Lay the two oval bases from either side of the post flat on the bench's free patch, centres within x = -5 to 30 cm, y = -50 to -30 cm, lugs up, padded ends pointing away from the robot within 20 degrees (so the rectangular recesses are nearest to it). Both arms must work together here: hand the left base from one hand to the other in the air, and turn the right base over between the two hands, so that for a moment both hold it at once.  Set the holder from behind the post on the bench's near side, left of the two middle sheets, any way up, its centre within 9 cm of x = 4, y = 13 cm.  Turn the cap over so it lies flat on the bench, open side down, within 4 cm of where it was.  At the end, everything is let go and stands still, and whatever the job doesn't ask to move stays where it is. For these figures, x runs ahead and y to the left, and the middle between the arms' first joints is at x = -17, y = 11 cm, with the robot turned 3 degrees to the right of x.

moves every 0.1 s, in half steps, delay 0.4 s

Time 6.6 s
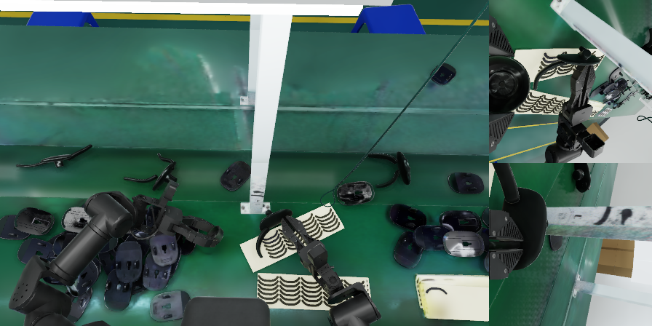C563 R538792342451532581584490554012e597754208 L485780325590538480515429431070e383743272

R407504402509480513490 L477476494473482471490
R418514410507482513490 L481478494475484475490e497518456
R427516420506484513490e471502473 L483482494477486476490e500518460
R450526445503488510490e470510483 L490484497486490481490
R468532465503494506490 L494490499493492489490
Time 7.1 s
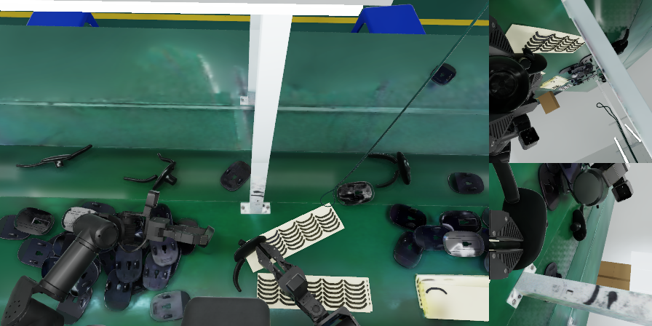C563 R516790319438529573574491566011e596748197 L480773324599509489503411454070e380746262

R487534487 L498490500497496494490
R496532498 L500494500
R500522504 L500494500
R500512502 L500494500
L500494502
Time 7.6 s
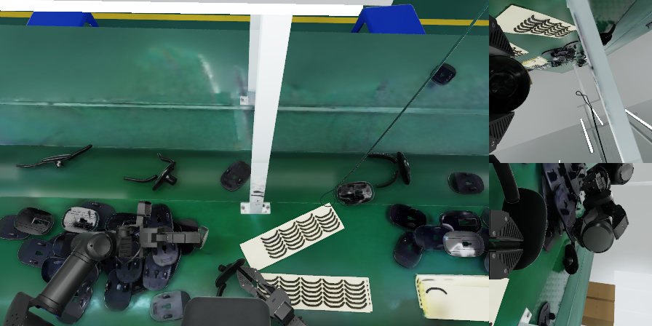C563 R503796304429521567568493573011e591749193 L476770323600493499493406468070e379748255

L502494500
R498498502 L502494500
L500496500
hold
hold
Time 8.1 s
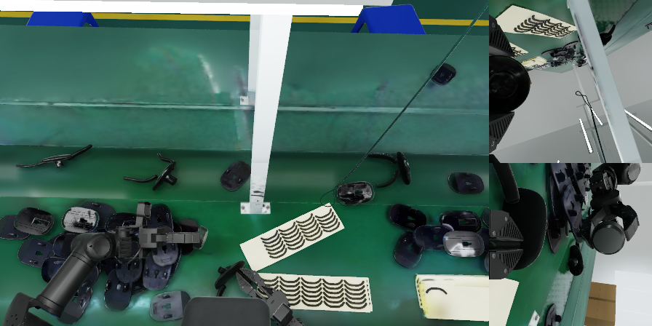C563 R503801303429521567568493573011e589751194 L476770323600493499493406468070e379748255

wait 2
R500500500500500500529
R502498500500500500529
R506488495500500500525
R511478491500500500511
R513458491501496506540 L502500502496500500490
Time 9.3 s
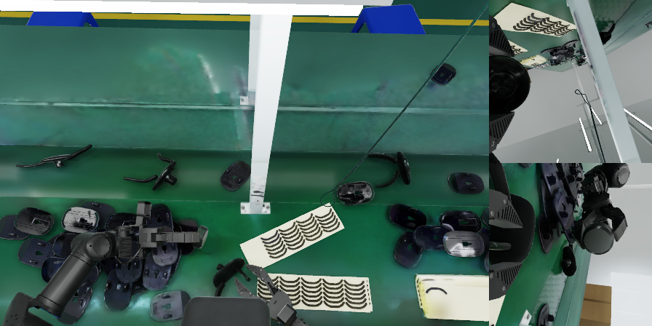C563 R504794303427518566566495575055e591749195 L477769323600492499493405469070e379748255

R436444594503464546500e431588622 L520502514469496507490
R443448587500470538500 L517504510472496505490
R462464560499478524500 L513504505480498504490
R474478539500486514500 L508504501488500503490
R490492517499494506500 L502502502494500503490
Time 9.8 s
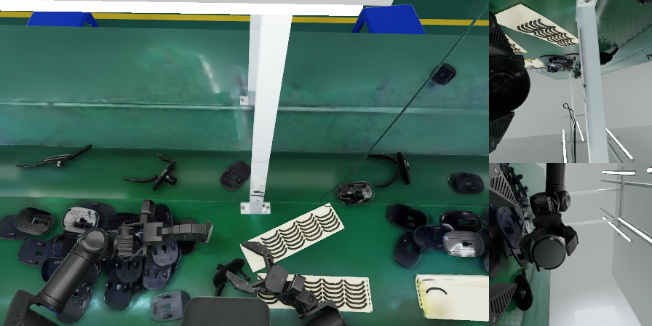C563 R493777315411485543542514590095e588761212 L481769327600499506500400494070e379748257

R497500508
R498506500
R498506500
R498506500
hold
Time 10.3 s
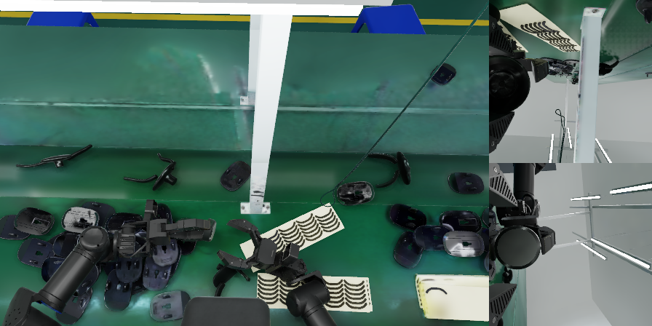C563 R486770325410470530526519595095e579770229 L483769329600503507502400507070e379748258

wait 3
R494500501
R488498503
R475494509
R463490512
R458486517
R460484518
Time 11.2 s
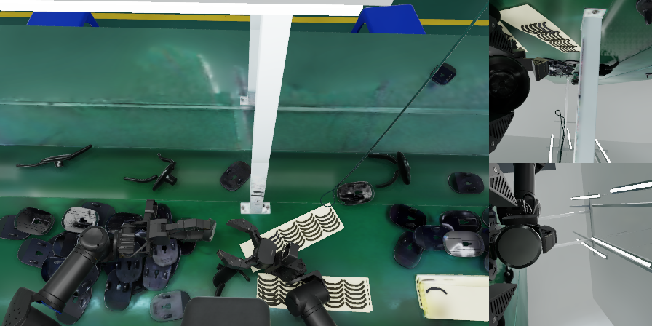C563 R485770326410470531526520595095e577770230 L483769329600503507503400507070e379748258

R473484515504502500460
R485488510502502500460
R495492507502500500460
R500492504504500498460e509498513
R500492502504500498460e511498511
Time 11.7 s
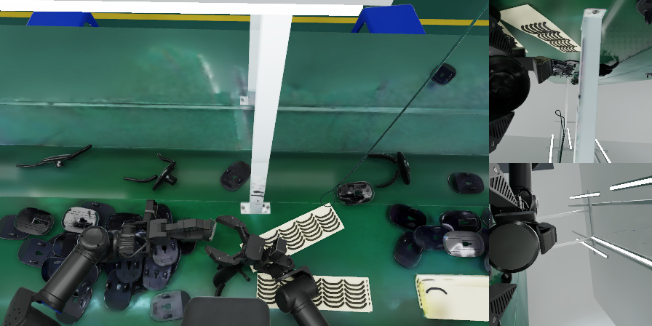C563 R476769329410470531525521594093e573772232 L483769329600503507503400507070e379748258

R500492500504500500460
R500492500504500500460
R500492500
R500492500
R500492500
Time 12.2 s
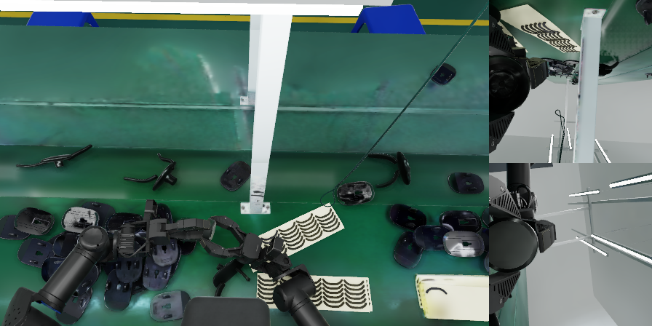C563 R475769330410470532526522594069e573772234 L483769329600503507503400507070e379748258

R500494500
R500494500
R500494500
R500494500 L500502498500500500524
R500494500 L500502498500500500524
R502496500 L490502497500500500521
R504502502 L478500498500500500511
R504506502499498492490e526492515 L463502508504498504500
R504510504500494486490e536488520 L454504517509498509500
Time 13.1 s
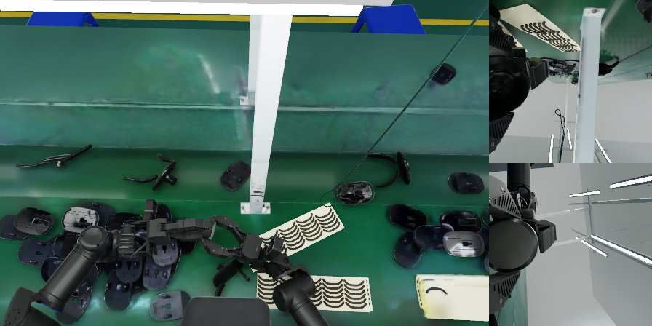C563 R474768330410470532526521594069e573772234 L483769329600503507503400507076e379747258

R506512503501486470490 L462510536518496518500
R508518503501482458490 L474514553527496527500
R515516506504480447490 L496516571536494532500
R515520508504476441490 L511518581542494538500
R515518508505474437490 L523516580542496538460
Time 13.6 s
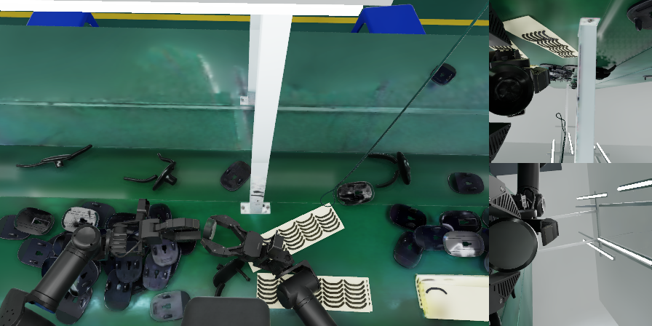C563 R475769330407477528524519595069e579770238 L476771330599508507508400502093e377745258

R515518510505474437490e527452600 L523514580542496538460
R517520510505474437490e507454604 L525518578542496538460e532518533
R517522512507474439490 L524518576544498537465e534520531
R524530514511474436490 L523516578544498535479
R527542511515474436490 L521516578546496537488
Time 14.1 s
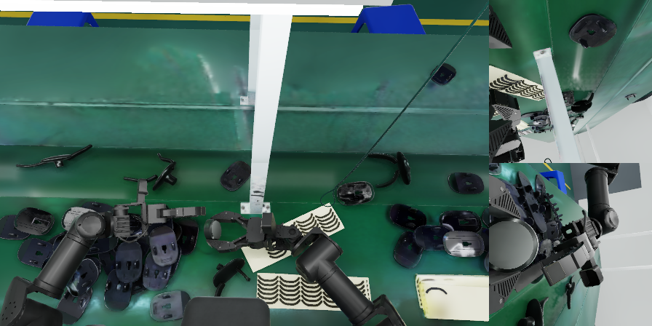C563 R478777330404526508511510599069e594759255 L476779348591536519541413472080e380745265

R529550511517474436490 L524522576547496539495
R531558509517472436490 L526522572547498539500
R529558509514476444490 L523520564542498534500
R525556509513480454490e454464553 L522518556536498530500
R519554506509488469490e465488528 L517516540527498523500
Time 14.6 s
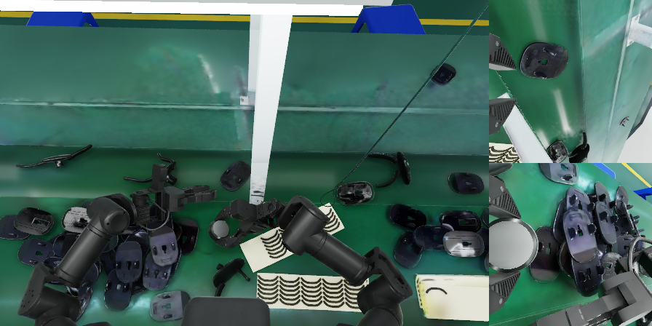C563 R485788332434574493492502600069e592746280 L480787369572555542569451446037e387749272

R510550501504492481490 L513512531520500518500
R506542499501498492490 L504510522513500513500
R502534502 L506504515509500507500e517510504
R500524500 L501502512506498503500e512510501
R500518498 L503504506
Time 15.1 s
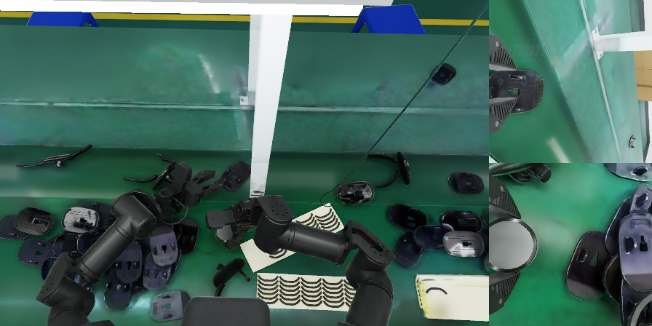C563 R491803334470595494474498597069e583736295 L484792384554556563578494438036e395751277

R500508500 L498502504
R500506500
hold
hold
hold
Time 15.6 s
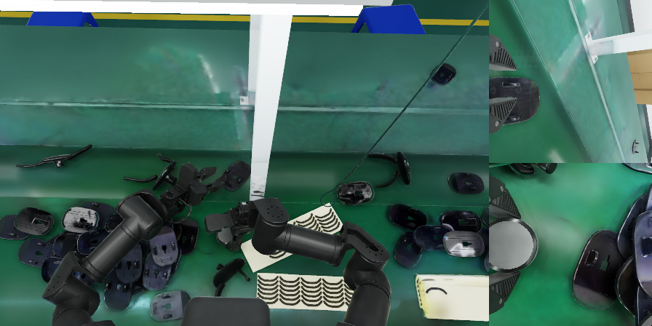C563 R491808334471595494474498597069e581737294 L484793387552555566579499439036e397753278

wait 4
R500500500500500500520
R500498500500500500520
R502494500500500500517 L502504504500502502500
R502490500500500500508 L505510508
R506474501 L514522517498502502500
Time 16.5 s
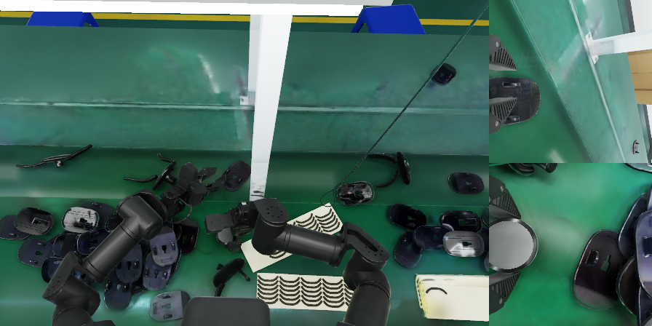C563 R491808334471595494474498597069e581737294 L484793387552555566579499439036e397753278

R508460503 L521534522496504502500
R511442505 L525538529
R511434505 L524542534498502504500
R511432507 L523536528
R511438507 L517528524
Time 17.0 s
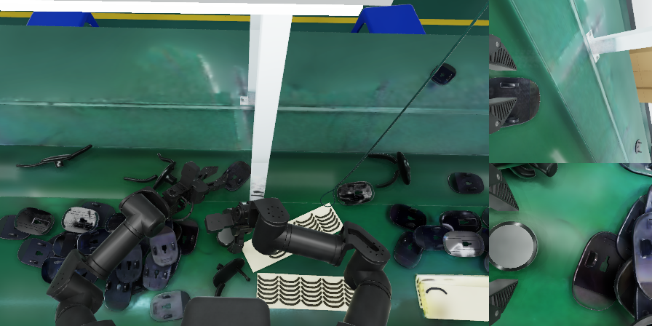C563 R492806333471595494474498597087e582736295 L486796389552556565578500437036e400753280

R509454505 L510518515498500502465
R506468503 L505512508498502502465
R504484500 L502504504500502500474
R502492502 L500502502500500500492
L502502498500500500495
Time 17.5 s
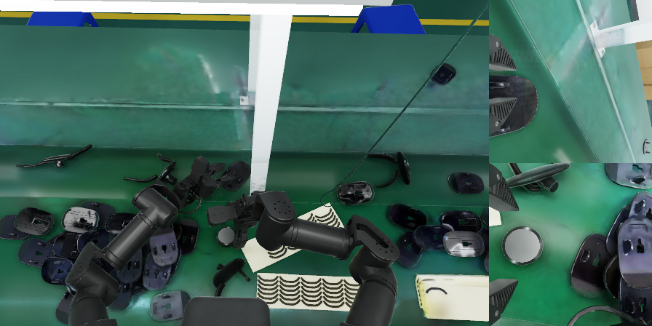C563 R494792334471595494474498597087e584730297 L492803396552557563577500436032e409753286

L502502498500500500495
L502502498500500500495
hold
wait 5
R506504495498504502500 L498496496
R513506493497508506500 L496488496
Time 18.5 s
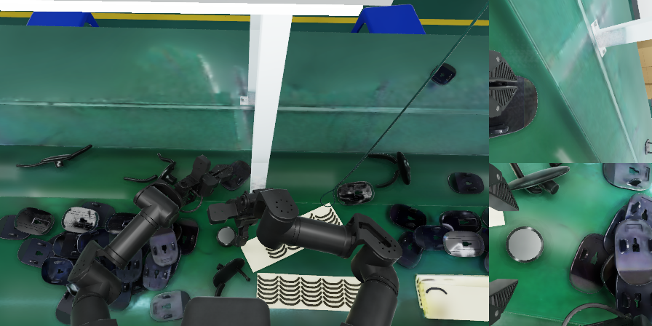C563 R495789335471595494474498597087e586729297 L492804397552557563577500436006e410753287

R528514481492518519521 L485470490502500502495
R539518474489528527521 L478452486502500504495
R552526464486534534517 L482446460507502509495
R556526462484538536508 L485446437512504515495
R560528461482538536500 L494456406512506519495
R558528463484536534500 L498464392514508521495
R560528463484538534500 L505466381515510523495e458508450
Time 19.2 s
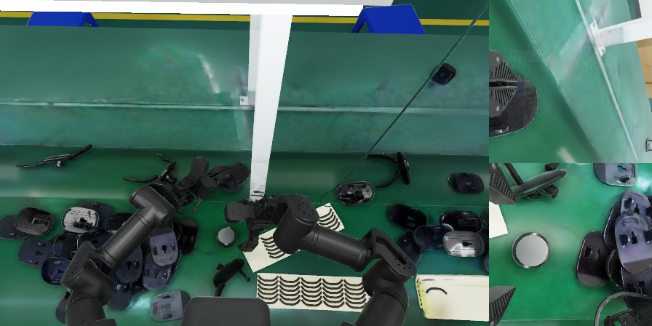C563 R502791331453588495492502600106e597737282 L489798392550559563576504435006e404752284

R560530461484538534500e537514359 L503470379515510523495e469510453
R562530463483538532500e525508360 L505464383516510520495
R562532463483540532500 L504468387517508522495
R565524471481546530500 L527474400516508518495
R566518477477550529500 L547480414518510514495
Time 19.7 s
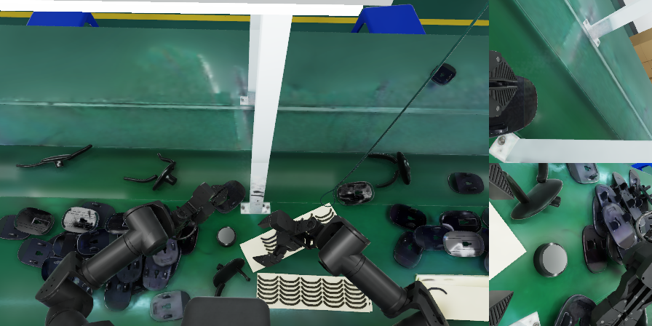C563 R514795324429570503519516597108e610744254 L488791368543560567570524433006e393752275

R569506490475558525500 L578490437519512508495
R570496500472564521500 L598498455521514506495
R571488502472566519500 L611504464521514504495
R571482506472568519500 L611506470521512504495
R571482508472568519500e411540423 L614508471521512504495
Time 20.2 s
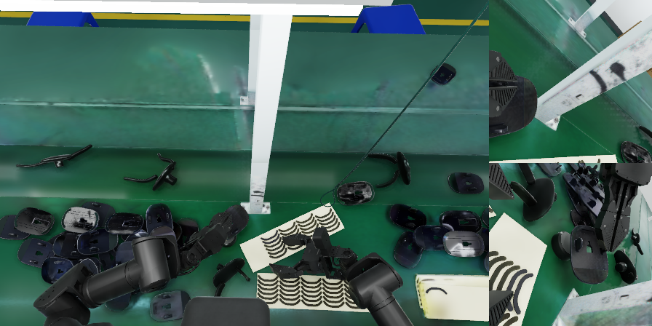C563 R529799319417550525547539579108e611745224 L494785344538556573560545434006e394755270

R572480510472566519500e399546441 L612506474521512504495
R572478512474568519500 L612506474521512504495
R572476516474568519500 L612506474521512504495
R570478512474568521500 L612508476523512504495
R570478512474568519500e451506475 L610508476523512504495
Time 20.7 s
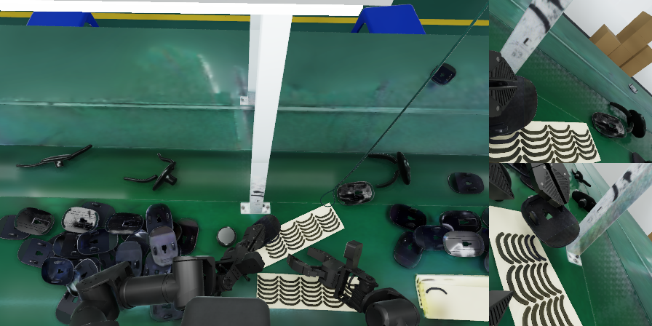C563 R547796320434548557571565527108e596751202 L522785335545543579552559438006e412762276

R561480509476560517500e475494477 L596508479519510504495e577504502
R547486503478550517500 L587506484516508502495e570502496
R528492503485534512500 L559508487510506501495
R515490504493522507500e511490493 L536506494508504503495
R506494503498510504500e523484489 L513500505506500501495
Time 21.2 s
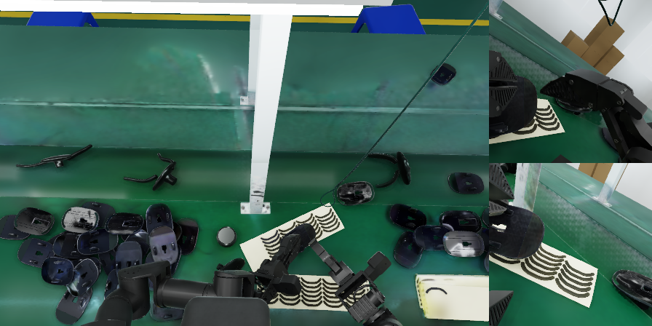C563 R566791324467557576557576468108e578757195 L550786328552529580545571446006e433764281

R495502494 L505496506
R498504496 L497498506
R498502496 L498498504
R498502498 L498498504
L498498504
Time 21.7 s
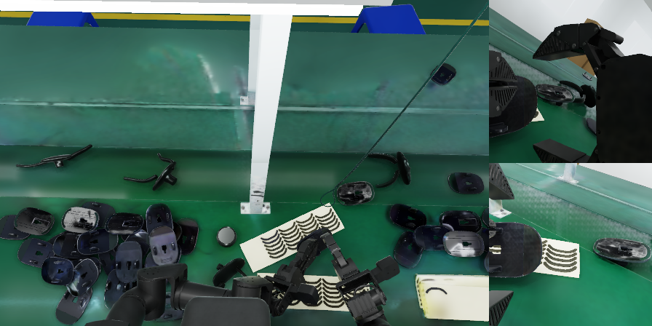C563 R572788325480562576542576450108e577756193 L562787326555524580542575449006e443764280

L498498504
L498498504
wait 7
R500504504
R499508508
R498520522498498500500e536496516
R496528533e545498527
R492532535
R490532535498498502500
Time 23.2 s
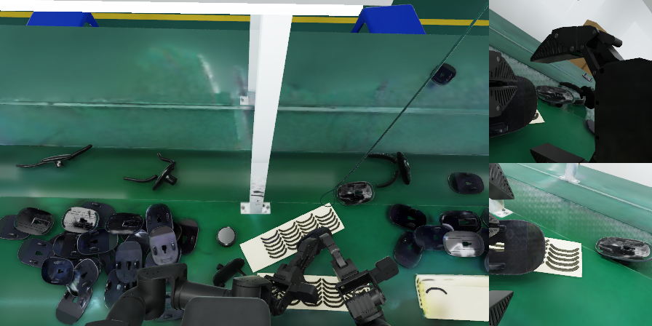C563 R571789325480562576542576450108e577756193 L562787326555523580542575450006e443764280

R495522529498498502460
R500512522500498500460e520502520
R501506512500500500460e517496508
R500502504500500500460
R502502502500500500460
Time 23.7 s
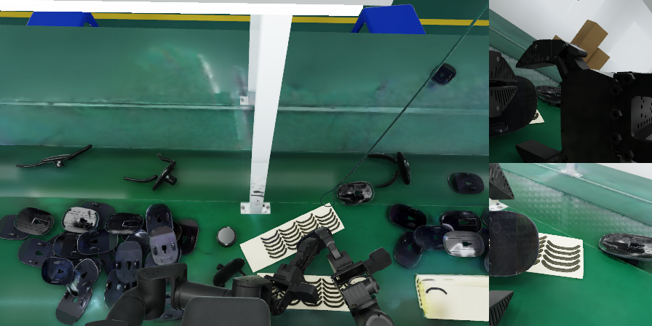C563 R570796331478563574542575449106e583758199 L562787326555523580542575450006e443764280

R502502500500500500460
R502502500500500500460
hold
L502500498500500500527
L500500498500500500527
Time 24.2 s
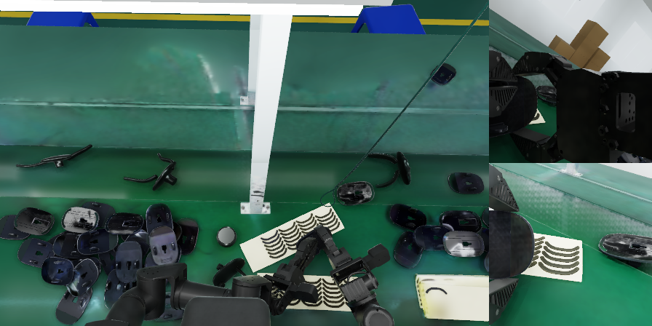C563 R569797333477563574542575449085e585758201 L561787326555523580542576450006e442764280

L493498487500500500523
L486498479500500500510
R511500495495494494490 L472494469496506502500
R523500487493488491490 L460488462494510503500
R553502470484476480490 L455482479488520503500
R575508454473466471490 L457482495483530506500
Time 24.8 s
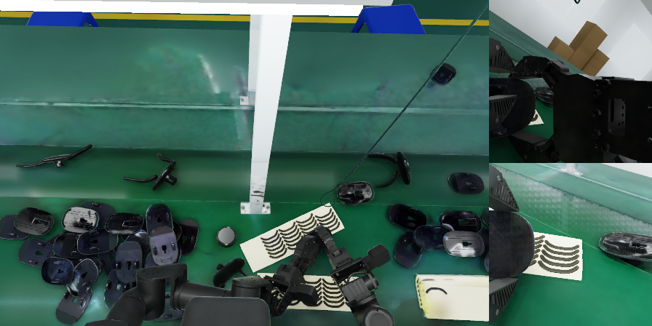C563 R570798333477563574542575449085e588756202 L561785324555522581542576450031e439764281

R605506446468458461490 L457472529483536506500
R614506439465452460490 L462470542480540504500
R620506437463452458490 L460472555483538506500
R620508435463452460490 L460474555483538506500
R615508433466454462490 L460478555483536506500e439436517
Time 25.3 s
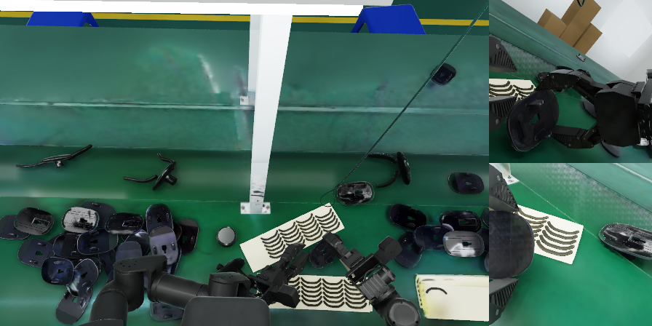C563 R583799324475579555567556451085e604744208 L551783319570535562526568432032e424756287

R613508433468454463490 L460482557483532506500e461452510
R595512445472462469490 L467486548485526506500
R578516455477470474490e518452538 L471488545487522506500
R545528471484480486490e513466525 L481494530492512503500
R526536481491490493490 L488496523496504502500
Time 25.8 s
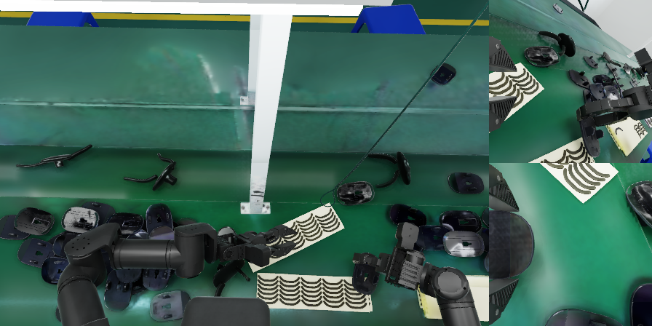C563 R609801308488597522595518473085e623723220 L544778327584547528497556417032e406739296

R509538489496496496490 L495500507
R502536496 L497498508
R498524500
R498516500e502486504
R500506502e502486504
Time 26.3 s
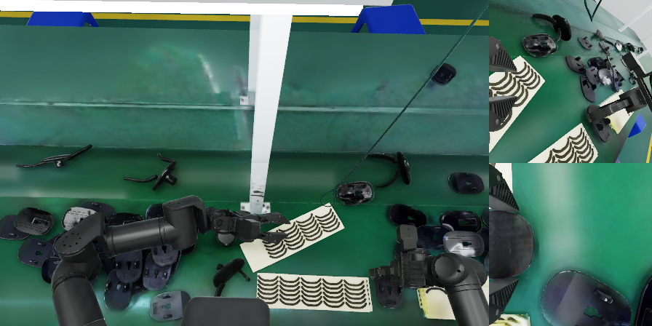C563 R623808300501600506600500491085e627715228 L539776333585551511483548414032e404733298

R502502498
hold
hold
hold
R498500500500500500523
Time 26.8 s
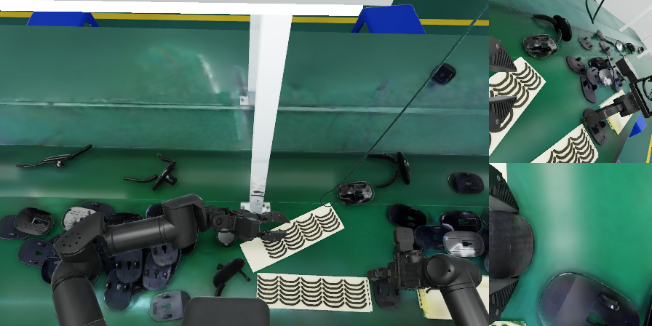C563 R623812300501600506600500492085e627714229 L539776333585551511483548414032e404733299

R498500500500500500523
R498488504500500500521
R499478506500500500511
R500454520504502504460
R499438530511504505460
R501436548527512511460
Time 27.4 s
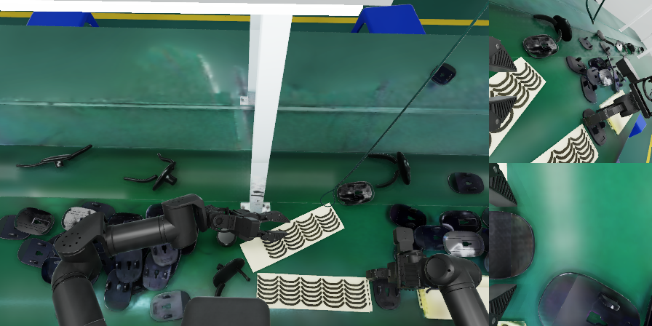C563 R623812300501600506600500492100e627714229 L539776333585551511483548414032e404733299

R498446553538516520460
R496464557551522527471
R495474565562526529481e444580397
R495482563566528533491e429584399
R496484557564526531500
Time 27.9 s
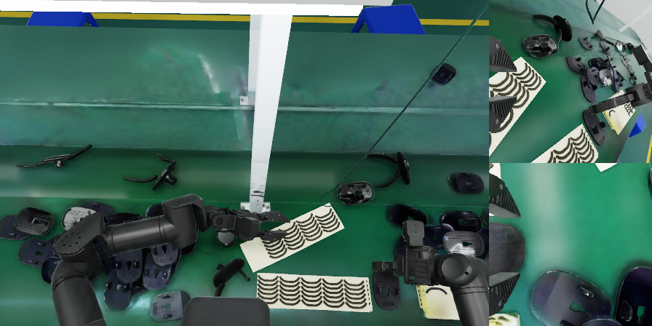C563 R622799308493597521599510486063e623718222 L539776333585551511483548414032e404733299

R494488553562528533500
R490488557562528533500
R492490559560526536500
R493492561556526536500
R496502573537526544500
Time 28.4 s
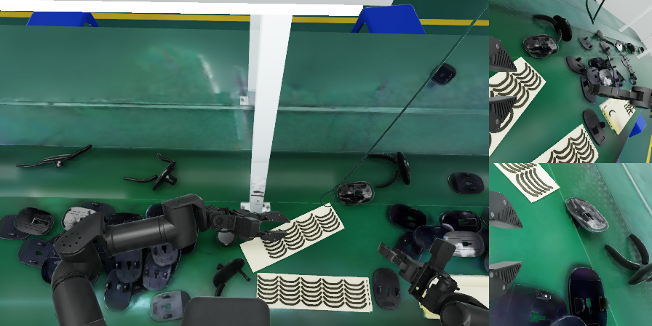C563 R621793323481570569588542481045e610736204 L539776333585551511483548414032e404733299

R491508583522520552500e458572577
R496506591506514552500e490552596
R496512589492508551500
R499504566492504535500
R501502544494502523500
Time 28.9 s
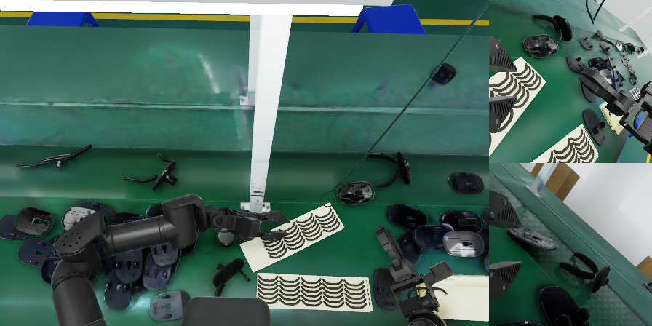C563 R620792339485528595564576488045e591756204 L539776333585551511483548414032e404733299

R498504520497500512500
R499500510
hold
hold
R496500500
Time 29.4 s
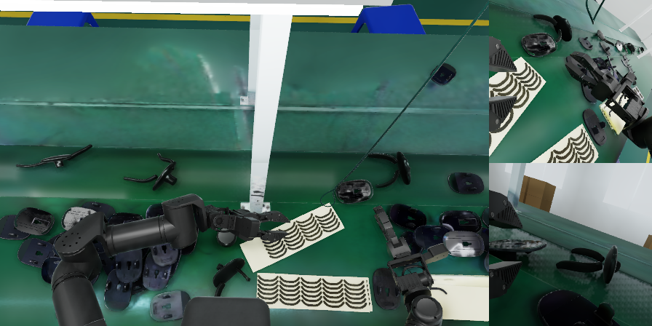C563 R620794354482526595536591481045e592762221 L539776333585551511483548414032e404733299

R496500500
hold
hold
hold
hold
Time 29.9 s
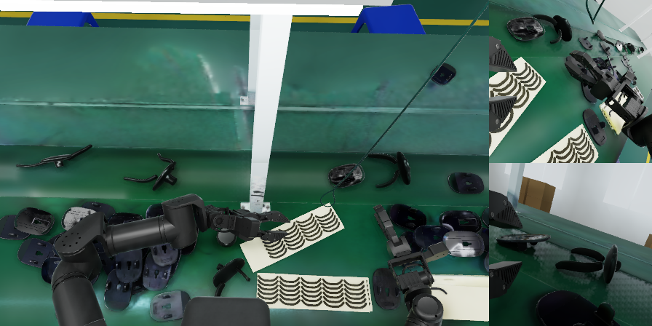C563 R620794355481526595535592481045e592762222 L539776333585551511483548414032e404733299

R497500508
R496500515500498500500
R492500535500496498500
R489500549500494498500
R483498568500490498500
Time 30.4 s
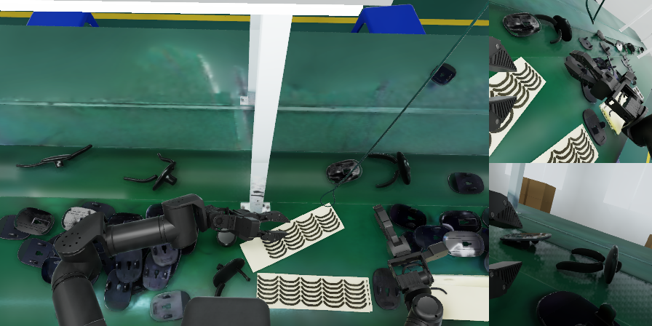C563 R619794356481526595535592482045e593762224 L539776333585551511483548414032e404733299

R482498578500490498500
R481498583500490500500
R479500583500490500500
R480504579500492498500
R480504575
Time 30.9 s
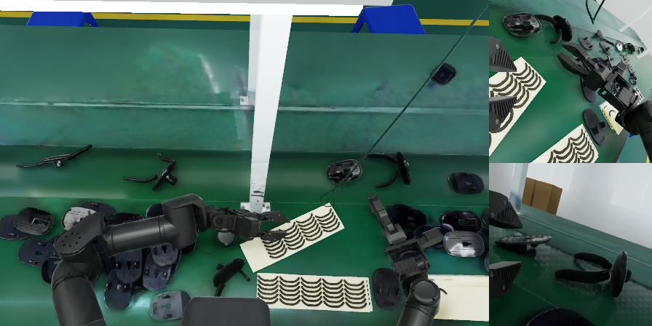C563 R617795366476527593536592483045e595761232 L539776333585551511483548414032e404733299

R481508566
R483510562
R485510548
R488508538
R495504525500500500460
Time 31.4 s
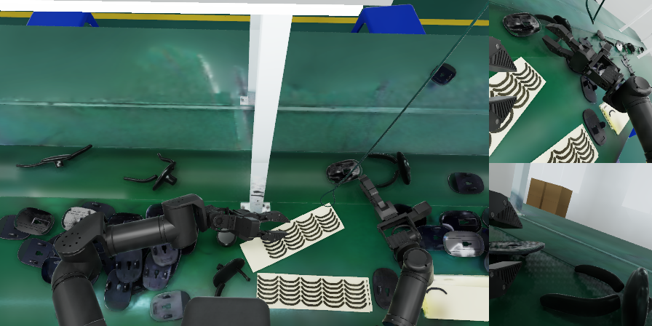C563 R611796385470527592537592485045e598758251 L539776333585551511483548414032e404733299

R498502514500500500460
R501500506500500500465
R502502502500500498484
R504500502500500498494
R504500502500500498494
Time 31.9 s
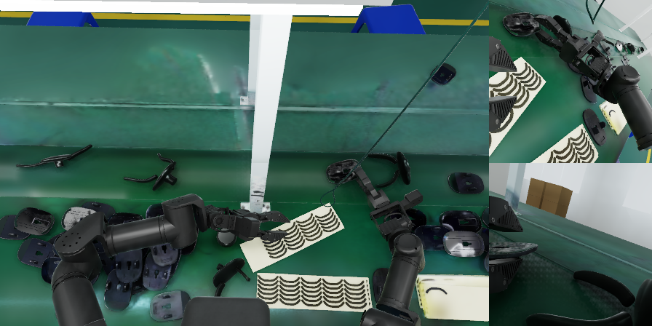C563 R608798395470527592537592486026e596756261 L539776333585551511483548414032e404733299

R504502500500500500494
hold
hold
hold
R502494498
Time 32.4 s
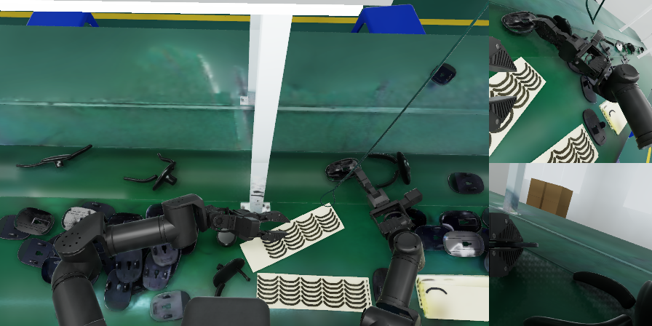C563 R608798395470526592537592486007e596755262 L539776333585551511483548414032e404733299

R502486498
R501468492 L500500500500500498513
R498454486504498500494 L500502500498500498513
R484446468510494495494 L496504498485500496510
R471446453513488493494 L494502499477502492500
R448454431521482492494 L490504501464502488500
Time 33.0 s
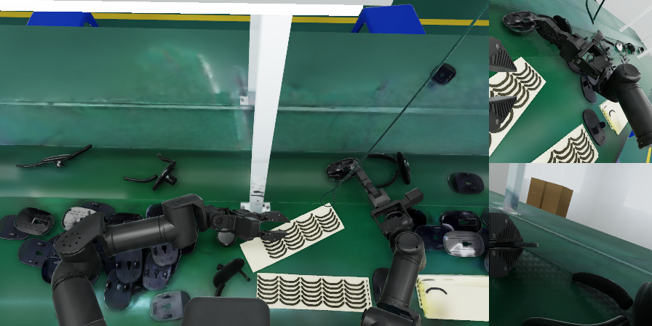C563 R608797395470527591537592485007e596756260 L539776333585551511483548414033e404733298

R437460418527476489494 L488504501454500485500
R427472407529474485494 L487508506448500484500
R425474406529474485494e490514413 L486506504448502482500
R425472404529474489494e487510421 L487508506448500482500e522544481
R427470405529472493494 L487510506446500484500e524544481
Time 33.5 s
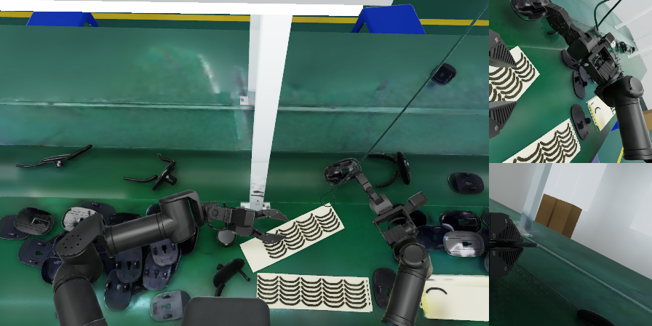C563 R600783384461517591543590502007e597759248 L538776332589546499484530406044e404736297

R429470405530470495494 L486508504446500484500
R429472403530468497494 L485508506446500484500
R429474403530466499494 L484510504446500484500
R427474403528466501494 L486510504446500484500
R436476414524470501494 L486510504452502485500
